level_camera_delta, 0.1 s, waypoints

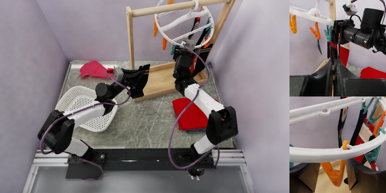R 228 589 660, 27 -15 95, 96 -2 -27, 46. L 0 577 496, 74 -48 47, 54 1 -84, 6. Camera 957, 2 85 52, 100 -2 0

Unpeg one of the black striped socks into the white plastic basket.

R501500499500499501501 L497529512495495505494
